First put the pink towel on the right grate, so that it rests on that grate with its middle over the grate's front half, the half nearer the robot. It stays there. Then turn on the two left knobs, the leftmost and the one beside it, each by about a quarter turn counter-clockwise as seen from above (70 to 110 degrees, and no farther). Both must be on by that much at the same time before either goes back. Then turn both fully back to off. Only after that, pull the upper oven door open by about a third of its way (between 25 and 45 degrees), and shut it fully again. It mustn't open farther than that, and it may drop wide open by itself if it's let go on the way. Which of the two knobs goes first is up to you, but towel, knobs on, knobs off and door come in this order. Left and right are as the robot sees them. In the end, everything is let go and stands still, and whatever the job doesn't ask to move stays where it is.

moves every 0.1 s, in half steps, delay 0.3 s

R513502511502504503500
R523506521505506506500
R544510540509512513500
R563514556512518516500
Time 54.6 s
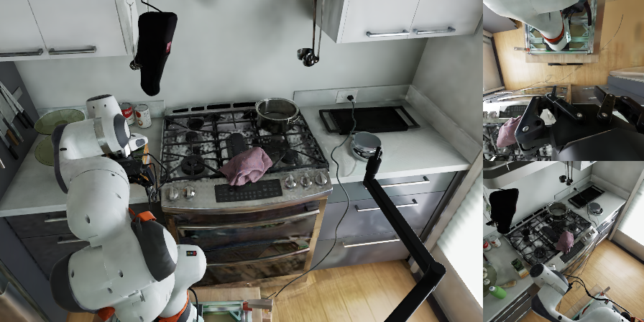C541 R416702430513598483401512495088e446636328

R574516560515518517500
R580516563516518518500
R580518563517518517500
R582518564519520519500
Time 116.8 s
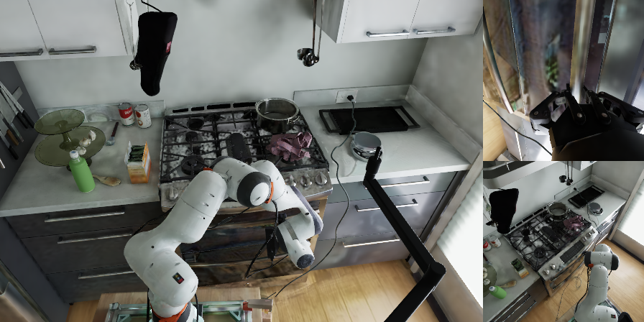C541 R543803496481539590491408538030e500673423

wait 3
R501500487504500502490
R501502477510500503490
R504504465515500504490
R505508452522500503490
R507512445522500503490
R506514444517500503490
R505514449507500500490
R505514456496500495490
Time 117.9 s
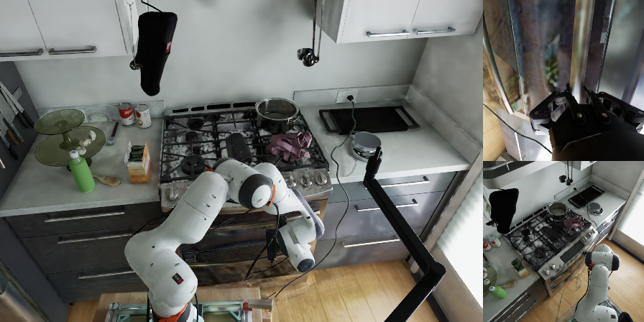C541 R544804494480535592492406534030e501675422

R503514463485498493490
R504516468476498490490
R502516469465498489490
R503516470459498488490
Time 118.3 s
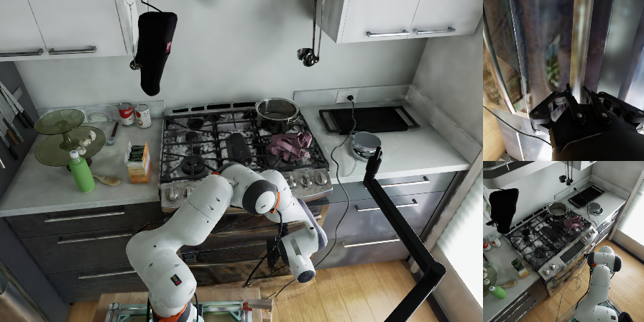C541 R544805489481531593494405530030e504677420

R501516474455498489490
R501514477453498487490
R502512479455498489490
R500512480455498489490
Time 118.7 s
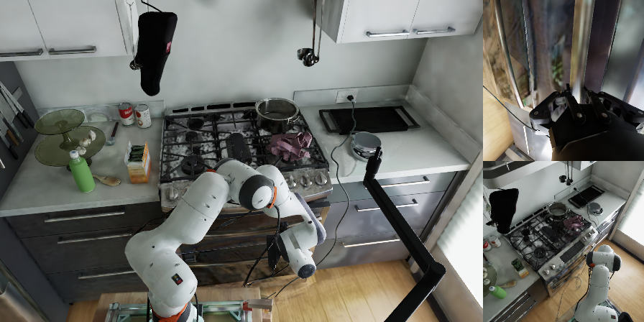C541 R545807486482543589491410542030e501673421

R500510480456498490490
R501510482457498489490
R501508482457500489490
R501506484457500489490
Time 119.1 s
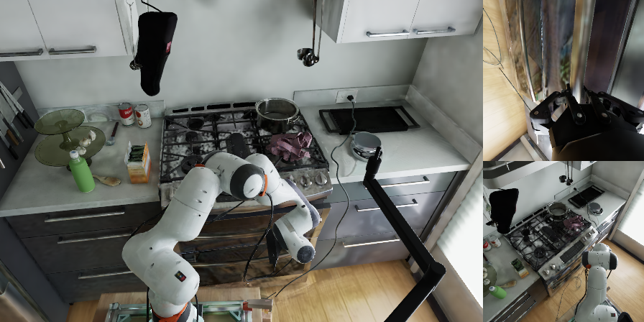C541 R545809485484562577486421560029e494667425

R501504487459500491490
R500500490461498491490
R499498496464498492490
R500494500467498492490
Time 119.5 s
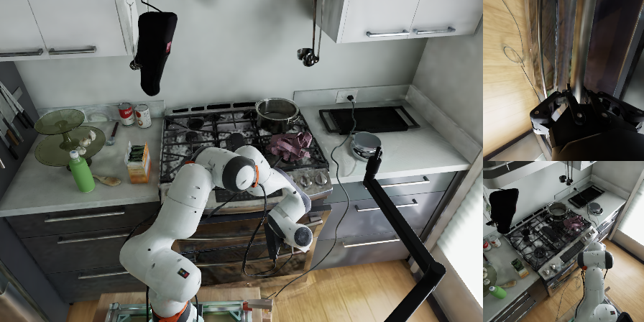C541 R546811481488577562483437576026e487665428

R499492506470498492476
R499490508472498493476
R500490510472498493477
R500490510475498493490
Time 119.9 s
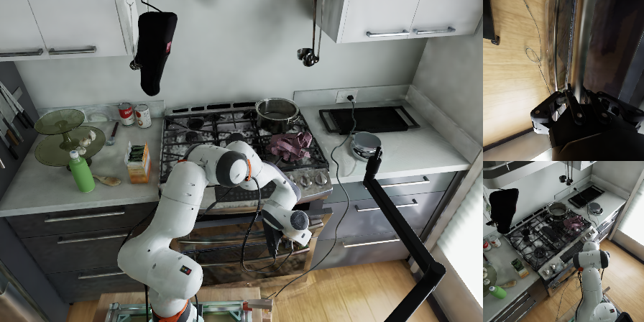C541 R546813478492589545481454587024e481664432

R500492510478498494490
R501494509484498495490
R501496504492498496490
R503502498498496497490
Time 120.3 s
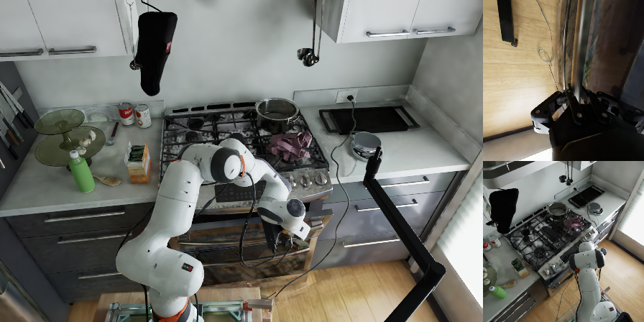C541 R546814476495595531480468593022e477665434

R503508488506496498490
R505516479512496499490
R506524468520496500490
R507528465524496502490
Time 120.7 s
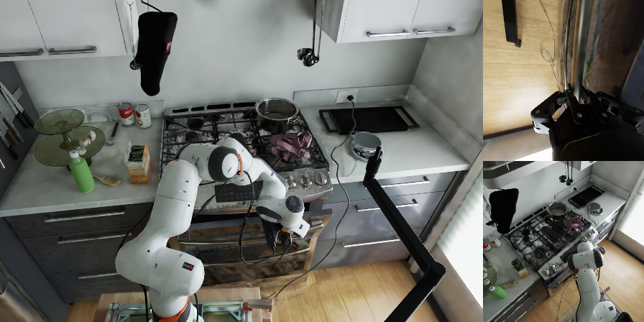C541 R546813476495596529481471594022e476665435

R506524471521496502490
R505520476518496501490
R504516482514496499490
R505512486513496498490
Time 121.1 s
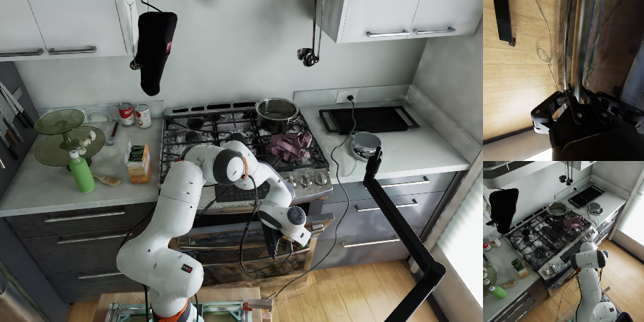C541 R547816472494593537481462591022e480666433

R505510489512496499490
R502506493508496497490
R504506495508496497490
R504506495508496497490
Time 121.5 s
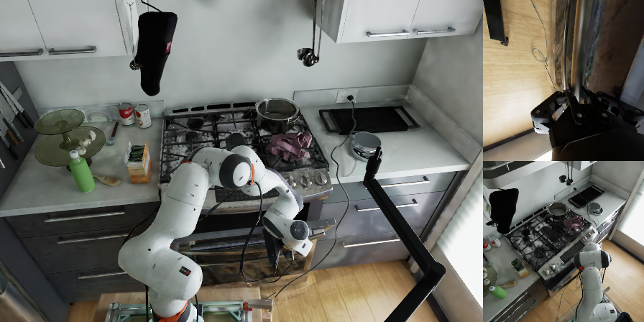C541 R547819468493589545482455587022e485667431

R504506495508496497490
R503504498508496497490
R503500500505496496490
R502496503502496496490
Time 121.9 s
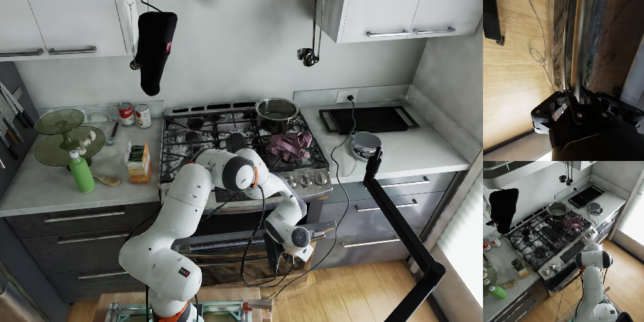C541 R548821467492587548482451585022e487668430

R502494506
R502492506499496496490
R502492506499496496490
R502492506499496496490
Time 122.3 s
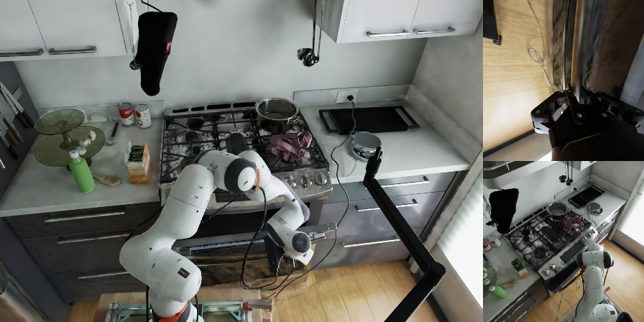C541 R548822466492586551483449584022e489669430

R502494506499496496490
R502494506499496496490
R502494506
R502494506
R502494506
R502494506
R498486511493498498490
R496478515486500498490
R493466528478500497490
R492456540469498495490
R491450549464498494490
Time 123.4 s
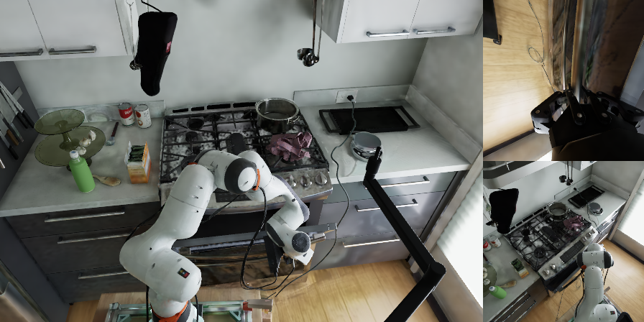C541 R548822466492586550482449584022e488669430

R490450554461500494490
R490454554464500494490
R491458551466500495490
R491470539473500497490
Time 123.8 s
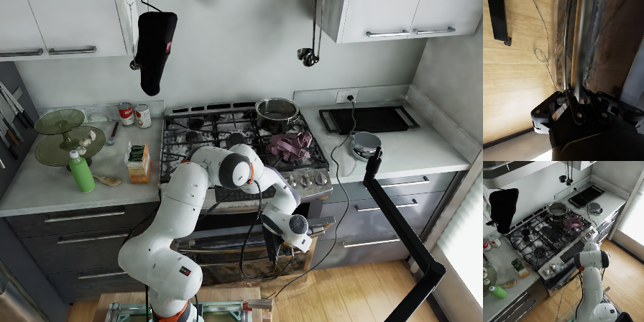C541 R547817471494592539481461590022e483666432

R493478528480502500490
R494484519485504503490
R495490511490504507490
R496494505493504508490
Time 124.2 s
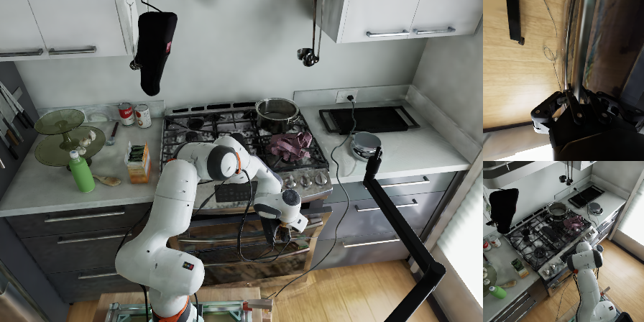C541 R546811478499597523478477595022e473665436

R496496501496504508490
R497498500497504510490
R497498500497504510490
R497498500497504510490
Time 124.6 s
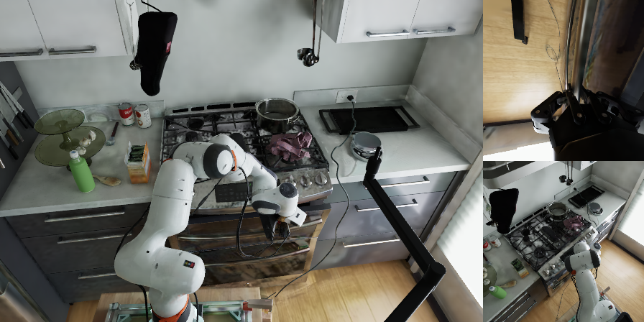C541 R546810480500598519477481596022e470665437

R497498500497506510490
R496498498499506508490
R498500497499506508490
R496500495500506507490
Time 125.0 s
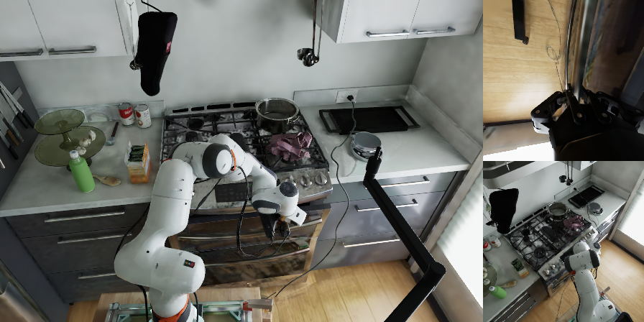C541 R546810481500598519477482596022e470665437

R496500495499506506490
R496500495501506504490
R496500495501506504490
R500498493508502504540
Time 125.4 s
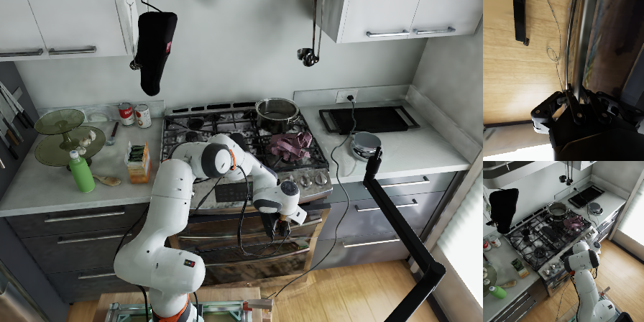C541 R546810481498598518477482596022e469666438

R500496490518500504540
R501498504529498506540
R493510518536496508540
R487524529539494509535
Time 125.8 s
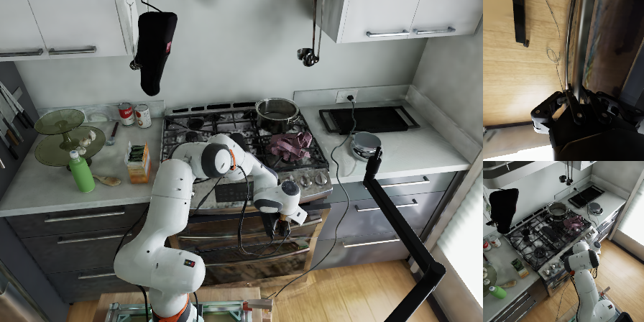C541 R546809481498598519479481596027e470665437

R486524545543494508526
R486518562545494507518
R489518573545496507508
R492524563542496507500
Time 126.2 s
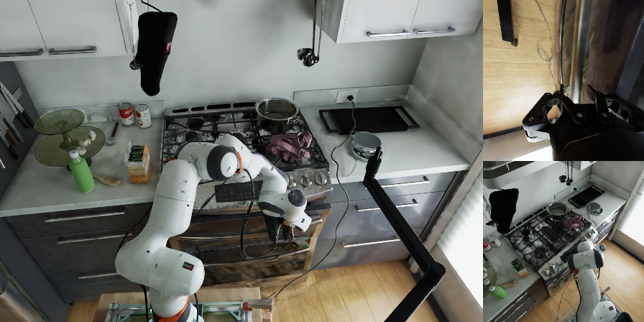C541 R548808481494594533481467592062e475663434

R494520564545496507500
R497518564546496506500
R500516564549496506500
R500514557549498506500
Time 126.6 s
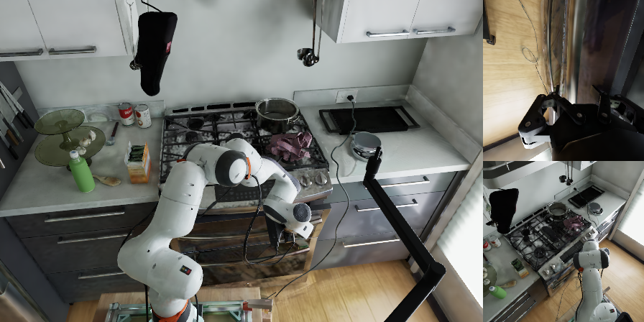C541 R548808484490586550483449584075e482663430

R499512553549500506500
R498506541544500503500
R497502530538500502500
R494502522528500502500
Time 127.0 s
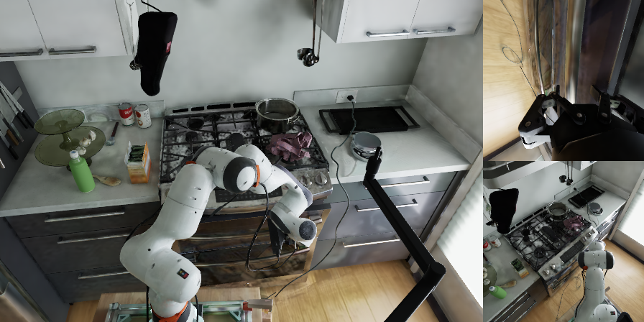C541 R548807486485574566485433572075e489665426

R491506514523502501500
R484518512517502500500
R478524511514502499500
R473530514514502499500
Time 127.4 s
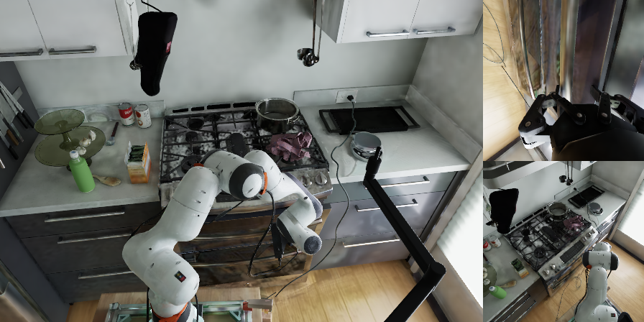C541 R550803487483562577486421560075e494665423

R469534518516502501500
R459538532516502501500
R451540545514502502500
R451538558514502502500
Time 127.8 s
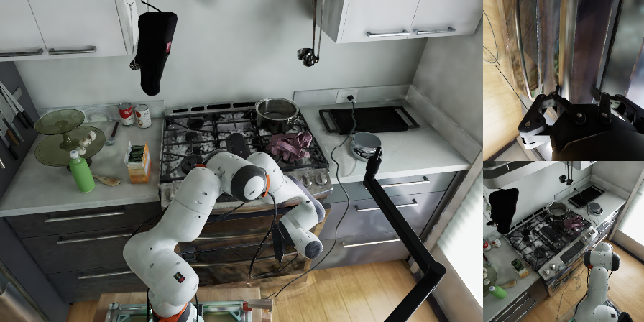C541 R550802487482558580486418556075e496666421

R454534566515502504500
R457528571517500503500
R457528576518500501500
R456528582520498503500
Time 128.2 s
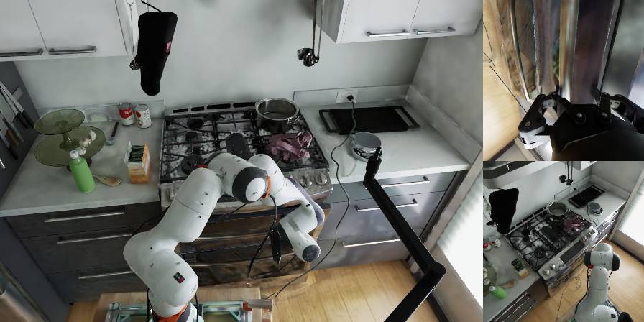C541 R548803488483555582487416553075e497667421

R456526586522498503500
R456526589522496503500
R456528592522496503500
R456528589522496503500
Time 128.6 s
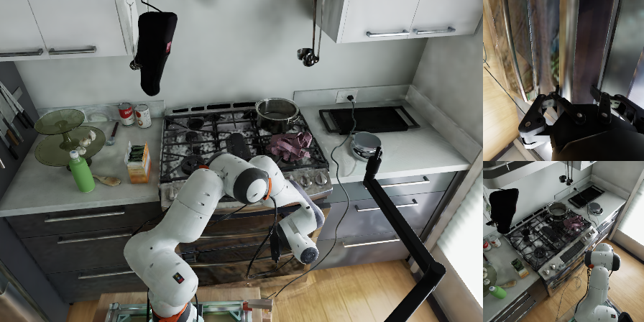C541 R548803489484551584489414550075e498668421

R458530588522496503500
R460532584524498505500
R462534580524498505500
R465536575524500502500
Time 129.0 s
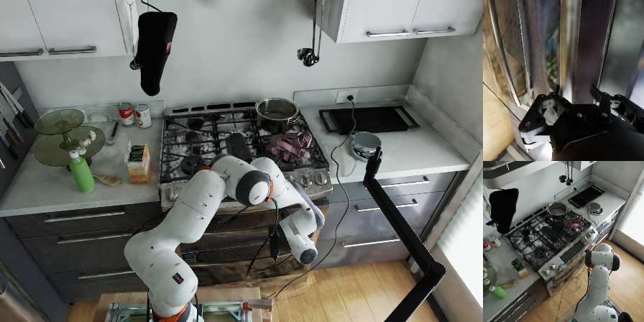C541 R547802494482545587491411544075e499670422

R470540571522500503500
R473540564518502501500
R476538559513502501500
R480540544509504499500
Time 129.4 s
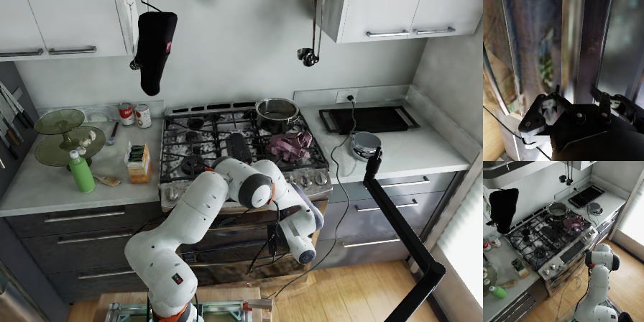C541 R545802500479537591492407536075e500674422

R482540530507504500500
R484540522506504498500
R485542516506504498500
R485542511506504498500
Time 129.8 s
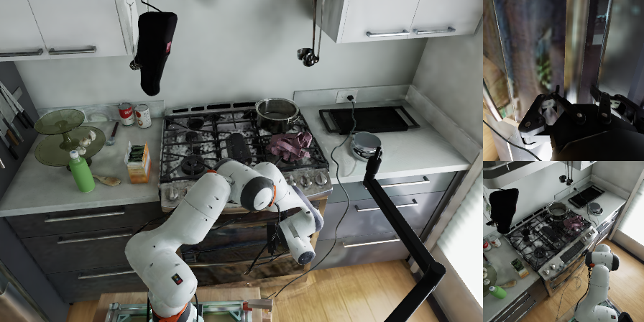C541 R544802503478533592493406533075e502676423

R486544508504504499500
R487544509504504499500
R487544509504504499500
R487544509504504499500
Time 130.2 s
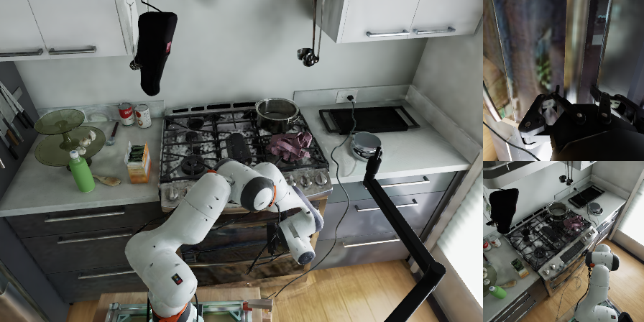C541 R543802503478533592493406532075e502676423

R489544508504504499500
R489544508504506499500
R491544509
R493538508
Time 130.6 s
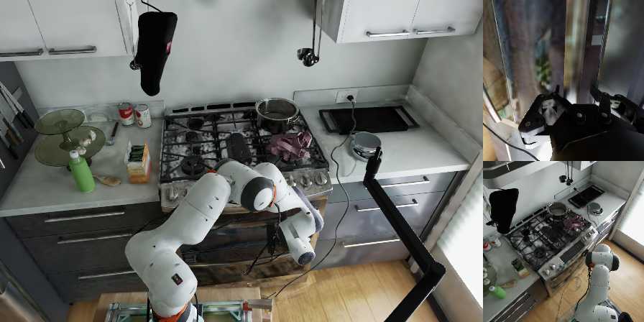C541 R543802503478532592493405531075e502677422

R496528508
R499520508
R499512508
R500506507
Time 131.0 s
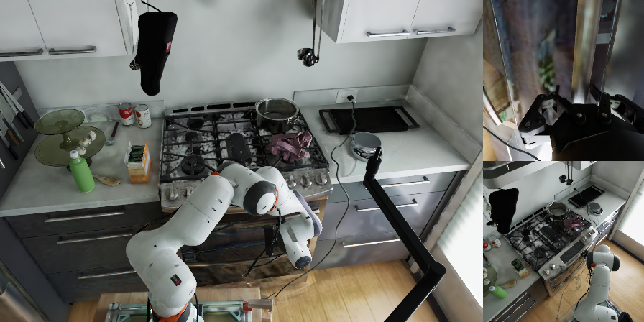C541 R542805504479530593493405529075e504679422

R499502508
R498500507
R498500507
R498500507
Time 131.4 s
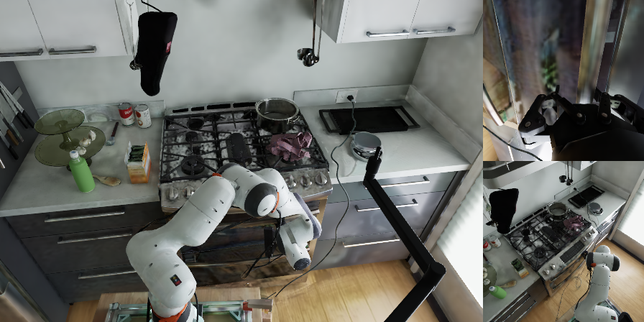C541 R542807504480530593493404529075e504681422

R498500507
R498500507
R498500507
R498500507
R498500507
R497498492
R497498480500500500500
R501488457
R506476436
R511464410
R511450390
R506446396
R502444402
R495446412
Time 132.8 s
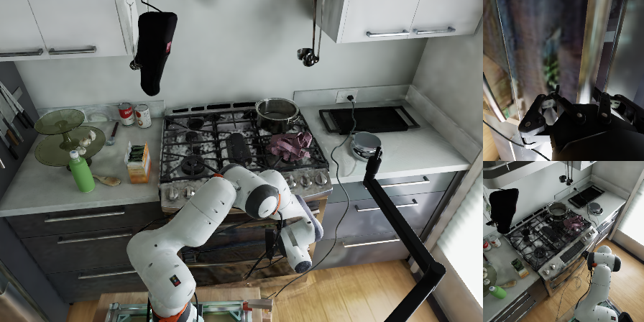C541 R544807500481529594493404528075e506680420

R488450419
R487454425
R486460436
R486454433
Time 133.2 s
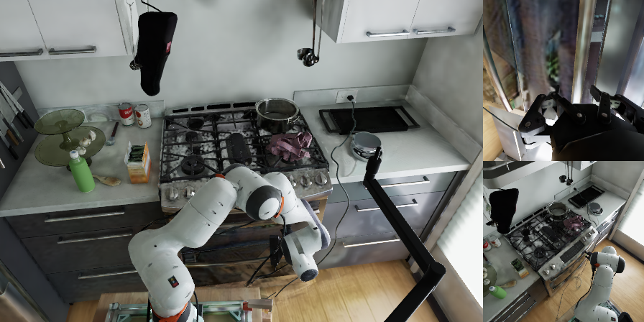C541 R548803490482529594493404528075e507677416

R488444429
R486448436
R486454446
R481464457
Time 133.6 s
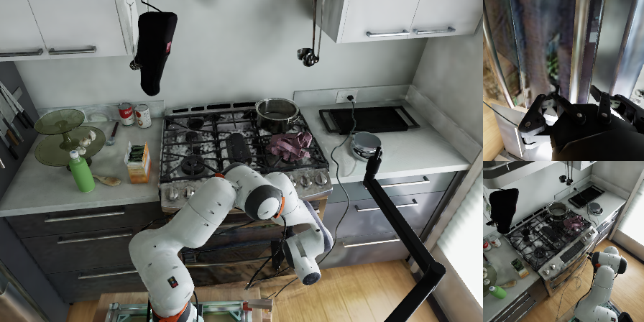C541 R549800485481529594493404528075e507674414

R478472464
R480476465
R482478469
R487484475
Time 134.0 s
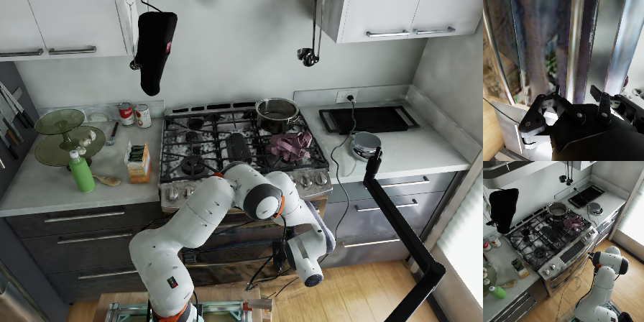C541 R549797481481529594492404528075e507671412

R489492485
R494500495
R497504502
R501506504
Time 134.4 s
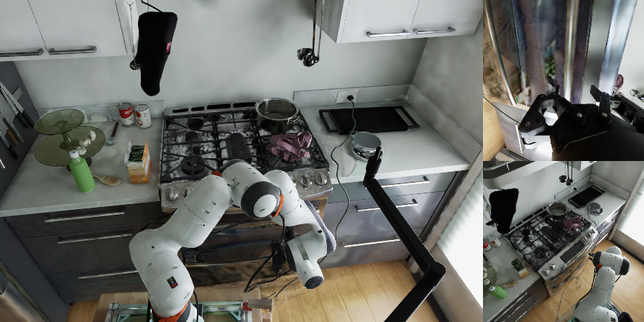C541 R548794477480529594493404529075e506668411

R502506506
R504506505
R504506505
R505506504
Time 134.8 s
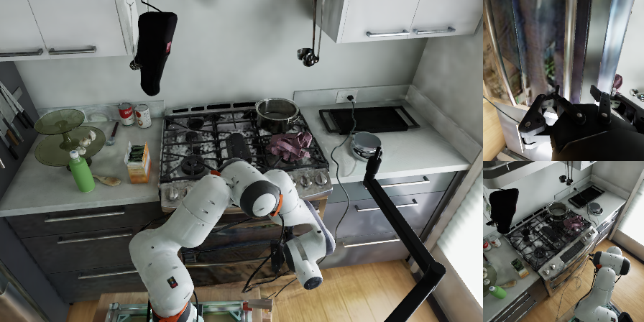C541 R547793477480529594493404529075e506667410

R504506502
R506506501
R506506501
R506506501
R504506502
R504506502
R503506500
R503504500
hold
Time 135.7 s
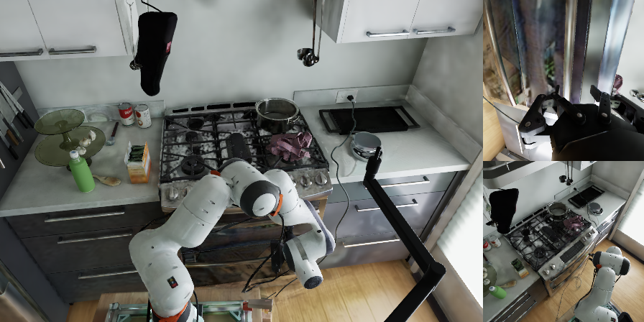C541 R547794477480530593493404529075e506667411

hold
hold
hold
hold
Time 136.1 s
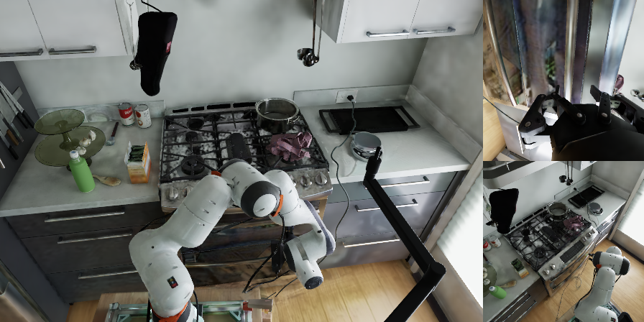C541 R547794477480530593493405529075e506668411

done
